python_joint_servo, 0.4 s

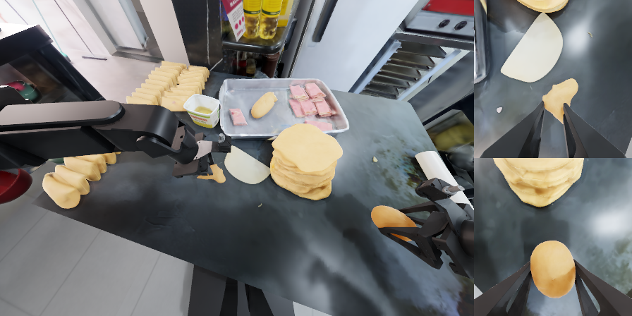R joints 63 46 -50 -143 -65 19 72, 240 -325 68, 31 21 -93, 56 -83 0, 60. L joints 70 -49 -90 129 70 -10 -65, 375 98 63, -1 -38 -93, -100 1 0, 27. Torso joints 40. Base. Camera 218 25 395, 50 0 -87, 0 -100 0
right.servo_j([1.096, 0.807, -0.869, -2.504, -1.130, 0.324, 1.251])
right.gripper.move(0.060)
left.servo_j([1.222, -0.863, -1.570, 2.259, 1.219, -0.173, -1.126])
left.gripper.move(0.027)
torso.move(0.040)
base.move(0.000, 0.000, 0.000)

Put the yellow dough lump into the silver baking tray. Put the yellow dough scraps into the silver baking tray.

right.servo_j([1.101, 0.807, -0.873, -2.508, -1.130, 0.324, 1.251])
right.gripper.move(0.056)
left.servo_j([1.228, -0.871, -1.570, 2.263, 1.222, -0.173, -1.126])
left.gripper.move(0.023)
